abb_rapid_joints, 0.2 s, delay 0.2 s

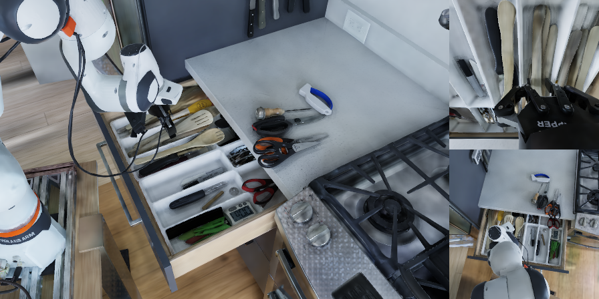R joints 33 18 4 -143 -32 171 51, 380 323 -96, 17 5 -98, -28 96 0, 43. Camera 376 -559 798, 14 64 -75, 98 -21 0
MoveAbsJ [32.9,18.1,4.2,-143.1,-31.6,171.2,50.7], vmax, fine, tool0;
g_MoveTo 43.4;

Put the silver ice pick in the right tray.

MoveAbsJ [32.4,18.3,4.8,-142.8,-31.0,170.5,50.2], vmax, fine, tool0;
g_MoveTo 42.8;
